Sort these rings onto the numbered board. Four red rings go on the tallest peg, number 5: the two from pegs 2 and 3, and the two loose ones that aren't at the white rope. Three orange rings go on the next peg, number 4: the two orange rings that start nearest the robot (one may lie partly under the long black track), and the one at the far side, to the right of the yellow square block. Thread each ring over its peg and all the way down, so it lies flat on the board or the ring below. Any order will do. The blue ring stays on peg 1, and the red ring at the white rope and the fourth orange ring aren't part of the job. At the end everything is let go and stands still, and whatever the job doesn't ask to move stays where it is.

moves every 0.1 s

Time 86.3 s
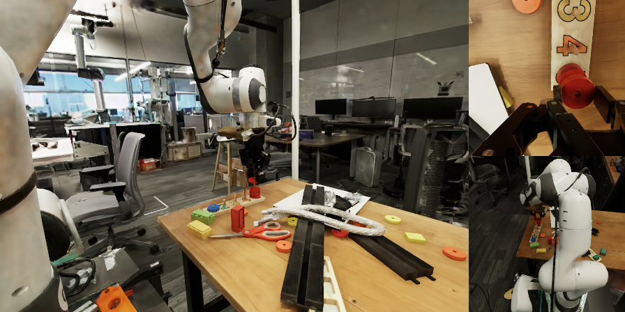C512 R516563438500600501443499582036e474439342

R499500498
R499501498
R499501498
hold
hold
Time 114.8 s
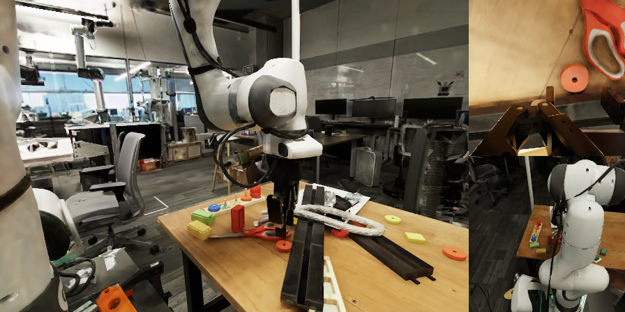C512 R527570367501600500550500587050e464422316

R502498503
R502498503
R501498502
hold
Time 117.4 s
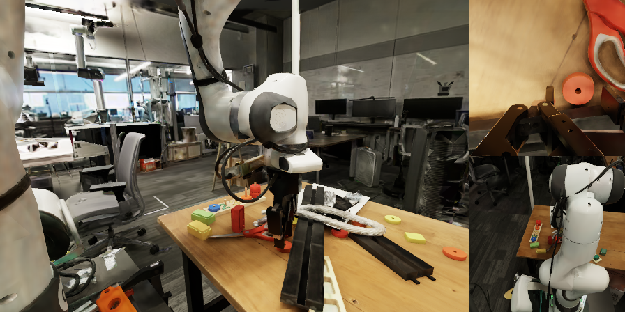C512 R527577368499600500549500587050e469425320

R504503500
R503502500
R502502499
hold
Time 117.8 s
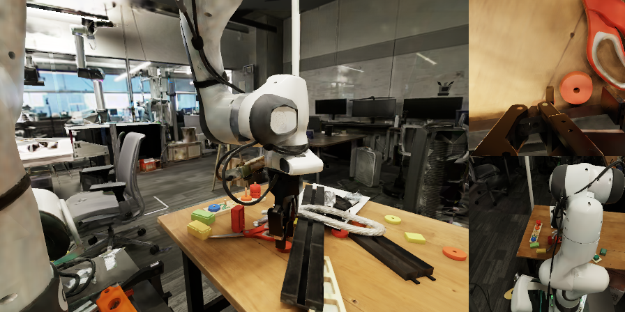C512 R528577368500600501550499587050e470425320

hold
hold
hold
hold
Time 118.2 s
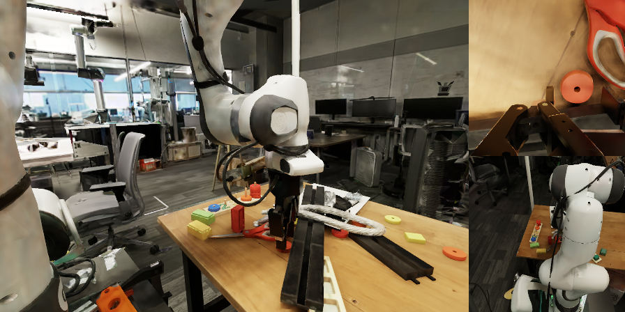C512 R528577368500600501550499587050e470425320

R499501500
R499503499
R498505499
R498507499
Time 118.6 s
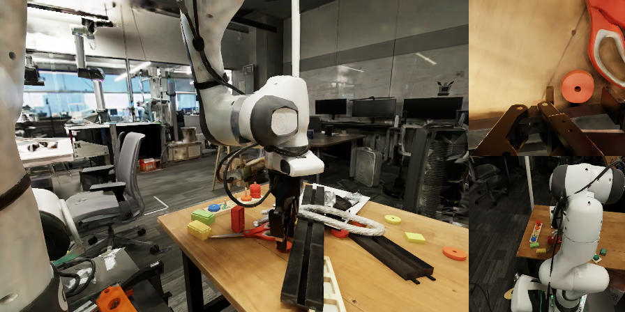C512 R528578367500600501549499587050e470425321

R498507499
R498507499
R498504499
R498502500
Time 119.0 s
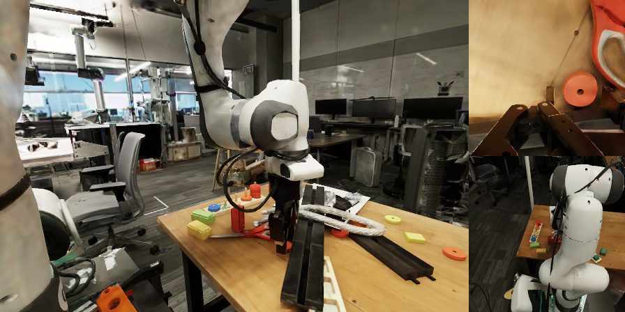C512 R528580367500600501549500587050e471426321

hold
hold
hold
R498500500500500500460
R498500499500500500460
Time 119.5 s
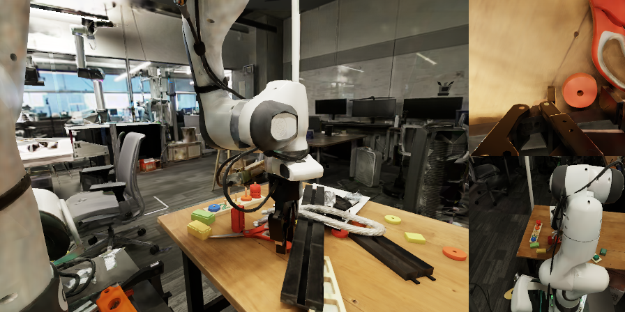C512 R528580367500600501549500587043e471426322

R499500499500500500460
R499500499500500500461
R498500498500500500464
R497500497500500500464
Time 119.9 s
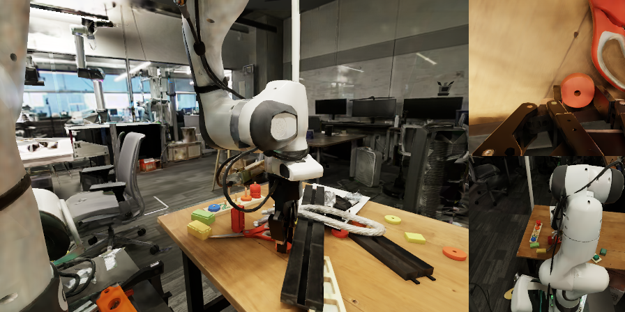C512 R528580367500600501549500587036e471426322

R495499496500500500464
R493498494
R491497493
R489495491
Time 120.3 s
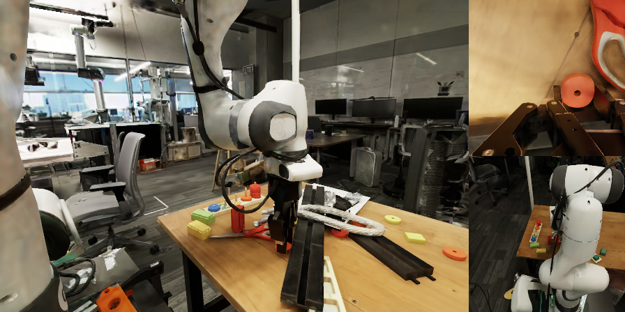C512 R527580367500600501549499587036e471426321

R489486491
R490477492
R492459495500498500490
R493444497499496500490
